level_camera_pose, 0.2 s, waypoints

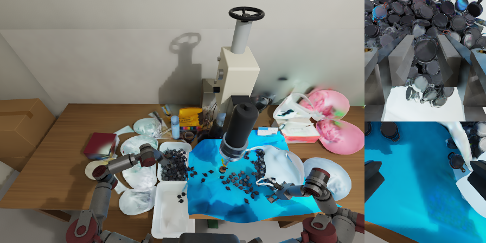R 534 1063 357, -2 95 30, 79 -17 59, 82. L -89 1091 562, 34 92 20, 51 0 -86, 23. Camera 1222, -1 75 66, 100 1 0
R633766339498595530579483559082 L478773390534592520551500414023

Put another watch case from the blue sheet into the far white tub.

L471780392532593520553500415011
